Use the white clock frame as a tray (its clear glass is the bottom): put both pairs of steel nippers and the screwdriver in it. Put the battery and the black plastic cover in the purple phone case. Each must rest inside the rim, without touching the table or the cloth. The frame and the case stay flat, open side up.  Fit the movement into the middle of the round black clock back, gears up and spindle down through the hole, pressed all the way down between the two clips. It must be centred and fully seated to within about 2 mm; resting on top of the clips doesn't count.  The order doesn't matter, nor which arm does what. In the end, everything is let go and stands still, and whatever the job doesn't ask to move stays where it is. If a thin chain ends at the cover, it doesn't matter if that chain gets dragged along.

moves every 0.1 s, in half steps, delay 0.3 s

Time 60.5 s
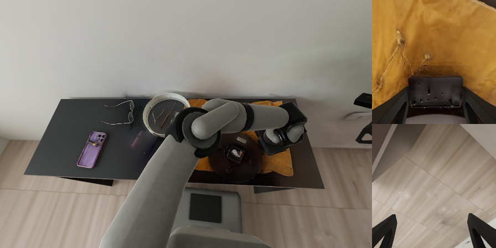C563 R645629301500600499582501557079e608554225 L571651301514599504528500404057e500562277

L461454508
L457456510
L474476504
L490490499e495486494
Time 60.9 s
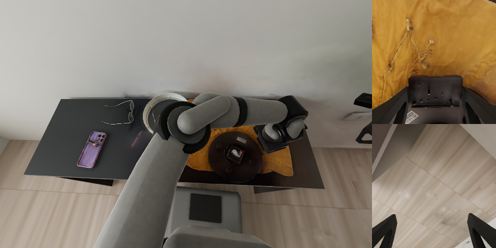C563 R645629301500600499582501557079e608554225 L567644301514599504527500404057e496558277

L501496494
L503498494
L504500496
L504498496
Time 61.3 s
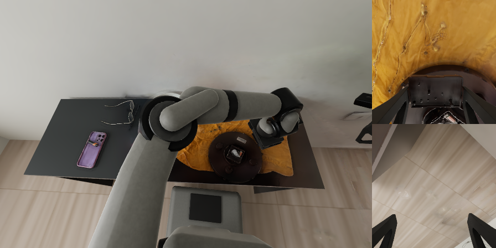C563 R645629301500600499582501557079e608554225 L562639303513599505528501404057e491554277

L502500496
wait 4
L482498500
L464498497500502500490
L414498500500506502490
L378496503500508500490
L354494507502506500490e385448470
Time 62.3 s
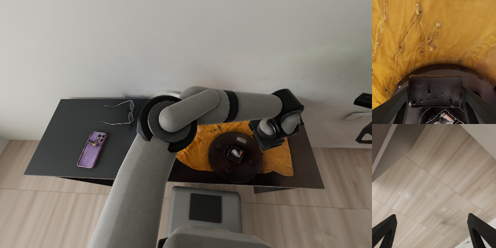C563 R645629301500600499582501557079e608554225 L561639301514599504527500404057e488552276

L350492508502504500490e383448454
L354486503504506502490
L358486503502508500490
L352490502502508500490
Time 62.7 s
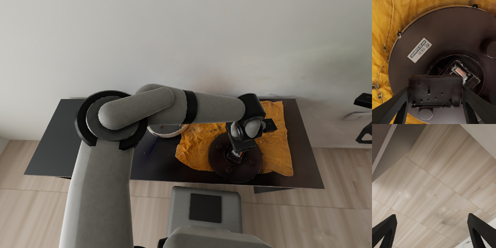C563 R645629301500600499582501557079e608554225 L537640299513599501521499402057e470546273

L352492502502506498490
L355490499502506498490
L355488499502506500490
L355488497502506500490
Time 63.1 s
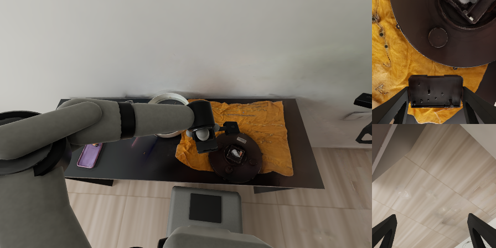C563 R645629301500600499582501557079e608554225 L509638299513599501513499401057e448540261

L357488497502506500490
L357490497502506500490
L357488499504508498490
L354488501504506500490e451540402
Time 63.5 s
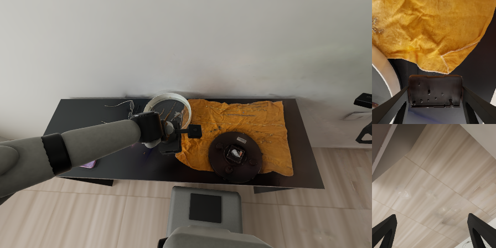C563 R645629301500600499582501557079e608554225 L480638297513599499507498400057e431539240

L353490497504506500490e456546416
L355496495502506498490
L350500490500504500490
L352500487498506500490
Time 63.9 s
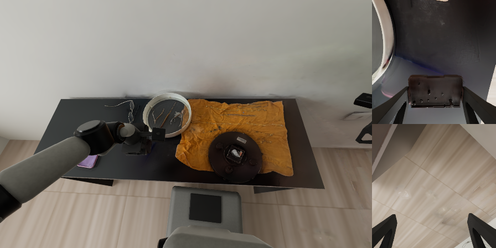C563 R645629301500600499582501557079e608554225 L451635296514599499499500400057e422543221

L354500489500506500490
L352502489498506502490e487514509
L356500489498508502490
L366520482496506500490
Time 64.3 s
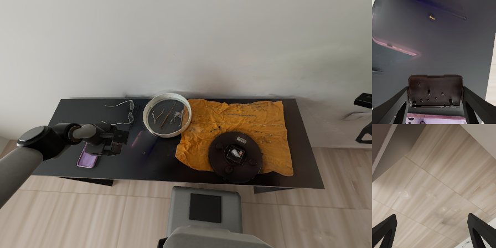C563 R645629301500600499582501557079e608554225 L422634295515599499492500400057e418548213

L375542475494506501490
L423570491
L464594503
L496592496
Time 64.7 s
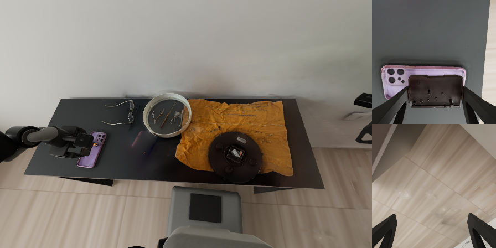C563 R645629301500600499582501557079e608554225 L394635293514599499487500401057e416550219

L499570494
L498542498
L494532497
L496520496498498500514
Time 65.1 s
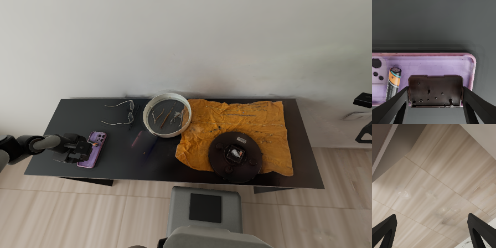C563 R644629302500600499582501557079e608554226 L387649293514599498485500401057e415554231

L496510496498500500508
L496502498500500502507
hold
hold
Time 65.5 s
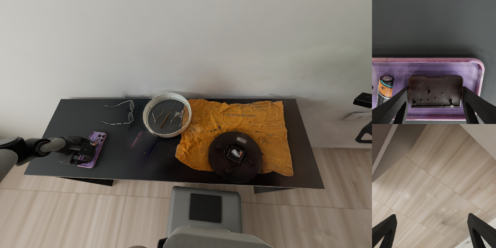C563 R644629302500600499582501557079e608554226 L386654293514599498485500401060e415556234

hold
L498484500
L498468500
L496428500
L494400499
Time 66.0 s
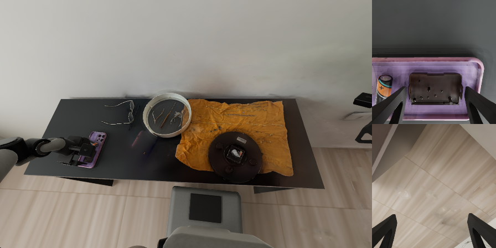C563 R644629302500600499582501557079e608554226 L386654293514599498485500401064e415555233

L488410501504498500516
L484434501504500500516
L469454487501500510510
L454454480504500520500
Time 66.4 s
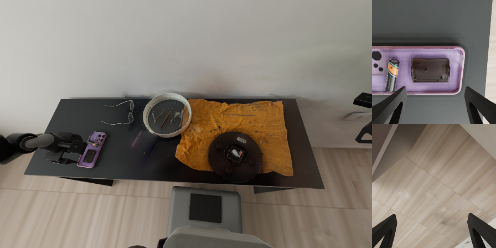C563 R644629302500600499582501557079e608554226 L385641292513599497486499401067e416552227

L454462484506500520500
L465478485503498514500
L481492492501498508500
L494496497
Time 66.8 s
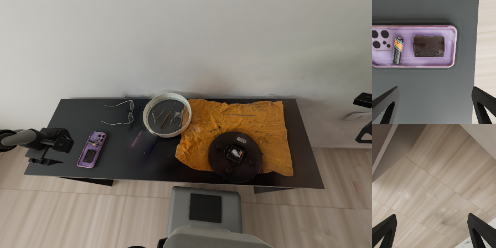C563 R644629302500600499582501557079e608554226 L379630291505600500485501401080e416550221

hold
hold
hold
hold
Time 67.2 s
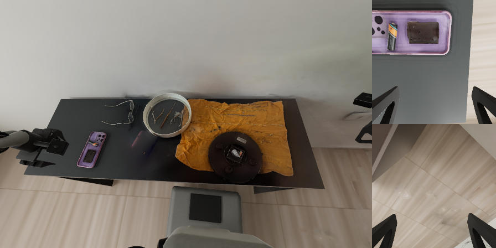C563 R644629302500600499582501557079e608554226 L376629289500600500485500401080e416550219

hold
hold
hold
hold
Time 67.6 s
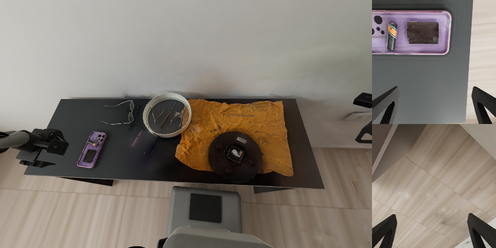C563 R644629302500600499582501557079e608554226 L375629289500600500485500401080e416550219

hold
hold
hold
hold
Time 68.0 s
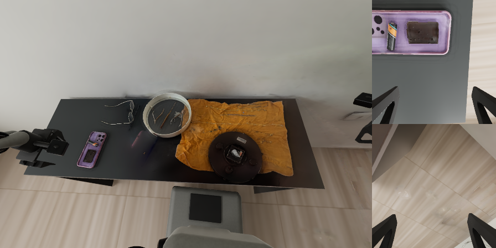C563 R644629302500600499582501557079e608554226 L375629289500600500485500401080e416550219

hold
hold
hold
hold
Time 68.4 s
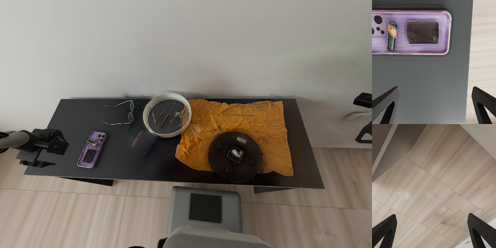C563 R644629302500600499582501557079e608554226 L375629289500600500485500401080e416550219

done
